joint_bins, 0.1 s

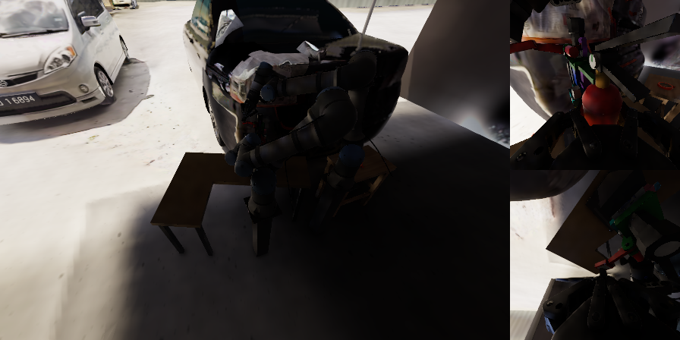R joints -46 -104 -93 -58 122 114, 444 196 865, -23 52 -82, -92 -40 0, 0. L joints -27 -54 -158 -108 30 -217, 345 131 742, 60 -73 -32, -77 -64 0, 71. Camera -509 482 1448, 66 -24 -71, -35 -94 0

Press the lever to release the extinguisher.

128 128 128 128 128 128 0 127 126 130 128 130 129 89
